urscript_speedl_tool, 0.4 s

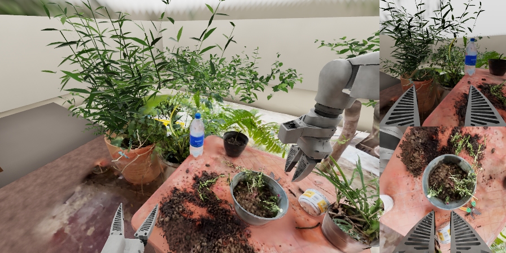R 356 427 358, 0 100 0, 0 0 100, 35. L -184 549 308, 0 14 99, 100 0 0, 119. Base. Camera 685, 0 54 84, 100 0 0

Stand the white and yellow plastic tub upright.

speedl(in_tool([0.000, 0.000, 0.000, 0.00, 0.00, 0.00]), a=5) # right
rq_move(180) # right
speedl(in_tool([0.000, 0.000, 0.000, 0.00, 0.00, 0.00]), a=5) # left
rq_move(2) # left
set_base([0.044, -0.024, 0.065])
